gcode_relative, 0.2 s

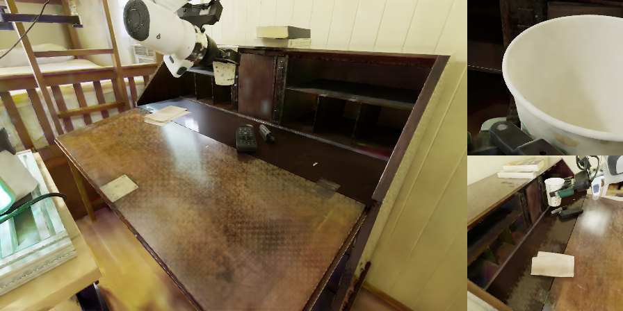R 621 -79 203, 92 26 -31, 27 -96 1, 79. Camera 88 -655 286, 61 63 -48, 72 -70 0

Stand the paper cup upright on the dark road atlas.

G91 G1 X0.9 Y-2.1 Z39.1 A0.0 B-0.1 C-0.6 S79.5
